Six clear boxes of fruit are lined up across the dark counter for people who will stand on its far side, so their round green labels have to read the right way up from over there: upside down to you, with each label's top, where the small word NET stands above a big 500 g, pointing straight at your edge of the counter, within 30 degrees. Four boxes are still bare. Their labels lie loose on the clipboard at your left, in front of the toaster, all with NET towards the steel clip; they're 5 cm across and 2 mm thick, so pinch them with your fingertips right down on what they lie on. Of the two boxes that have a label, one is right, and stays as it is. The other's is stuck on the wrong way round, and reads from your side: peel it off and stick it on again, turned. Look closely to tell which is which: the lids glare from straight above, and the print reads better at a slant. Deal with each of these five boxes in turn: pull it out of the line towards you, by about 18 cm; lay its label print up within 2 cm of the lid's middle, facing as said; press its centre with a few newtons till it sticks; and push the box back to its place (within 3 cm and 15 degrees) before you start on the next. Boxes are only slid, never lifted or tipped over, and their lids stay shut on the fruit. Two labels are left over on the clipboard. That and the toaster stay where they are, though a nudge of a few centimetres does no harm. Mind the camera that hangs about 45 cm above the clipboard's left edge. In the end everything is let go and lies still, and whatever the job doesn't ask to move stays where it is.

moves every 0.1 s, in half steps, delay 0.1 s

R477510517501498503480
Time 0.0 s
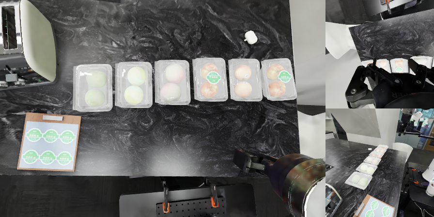C581 R564593235528596510406525522088e543527108

R454522532503496503480
R448524536502496505483
R434530545504496506492
R429532552503496508500
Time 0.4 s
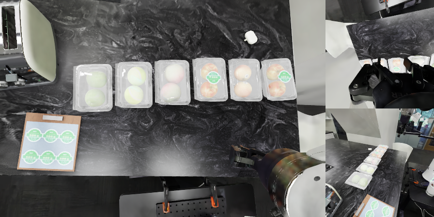C581 R560595237527596511405525520068e543526110

R420534557503496508500
R416534562503498508500
R415532566503498508500
R414532568505498510500
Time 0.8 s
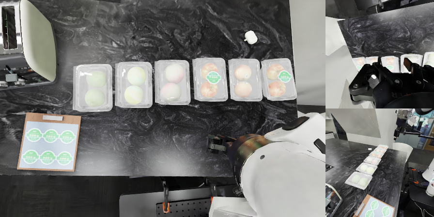C581 R550600244525596514404523517068e544524116

R414530568505496510500
R414530568503496510500
R414530568503498510500
R412530567503498510500
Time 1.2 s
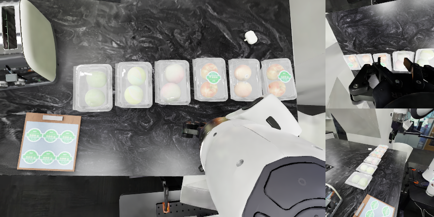C581 R539606252522596516403520515068e543522125

R412532569503498510500
R412532567503498510500
R412532569503498510500
R412532569503496508500
